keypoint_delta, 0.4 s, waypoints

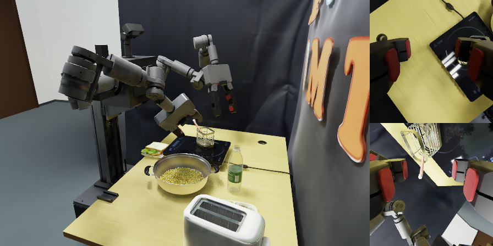R 27 451 1185, 31 58 76, -77 62 -16, 106. L 246 415 1334, 21 91 -36, -86 -1 -51, 106. Camera 652, 0 34 94, 100 0 0

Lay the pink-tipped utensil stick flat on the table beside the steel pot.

R509499545515487487516478523 L500500500500500500500500500
